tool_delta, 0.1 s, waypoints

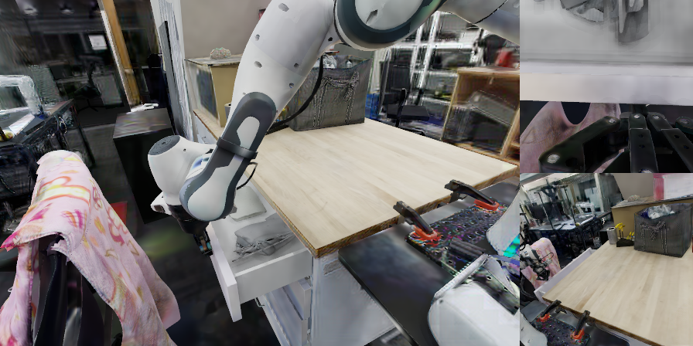R -181 522 510, 8 99 12, 41 8 -91, 1. Camera 629, -3 48 88, 100 7 0

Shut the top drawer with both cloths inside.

R578494505500517498499
